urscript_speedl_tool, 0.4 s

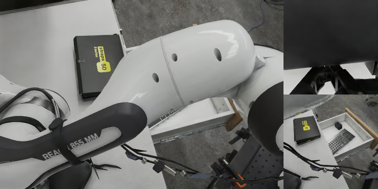R -285 611 52, -4 92 -40, 91 -13 -40, 44. Camera 632, 0 87 49, 100 0 0

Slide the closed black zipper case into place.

speedl(in_tool([0.061, 0.003, -0.025, 0.01, -0.01, 0.00]), a=5)
rq_move(115)
